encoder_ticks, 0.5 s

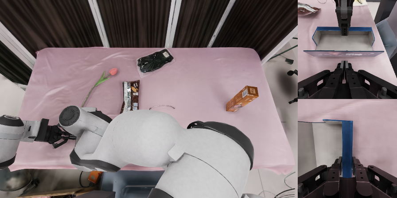R joints 30 34 25 -116 -24 145 23, 342 236 39, 0 -1 -100, 6 -100 1, 19. L joints 51 24 -11 -140 -41 122 116, 333 359 31, 4 -77 -64, -100 -6 1, 1. Camera 197 -8 866, 40 1 -92, 6 -100 2
2388,2436,2330,728,1770,3697,2306,19,2630,2318,1921,452,1585,3435,3369,1

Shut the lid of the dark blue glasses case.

2390,2436,2329,729,1769,3698,2308,38,2630,2318,1921,451,1585,3436,3369,0
